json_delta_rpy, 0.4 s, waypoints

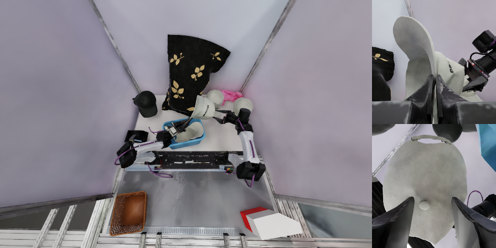R 278 -184 311, 62 73 -30, -65 26 -71, 49. L 187 10 394, 31 -69 65, -77 -58 -26, 3. Camera -166 17 955, 49 3 -87, 1 -100 -3

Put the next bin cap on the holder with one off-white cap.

{"right": {"position": {"x": 0.6, "y": 1.7, "z": 7.8}, "rotation": {"roll": -0.5, "pitch": -1.2, "yaw": 0.2}, "grip": 0.10}, "left": {"grip": 0.00}}
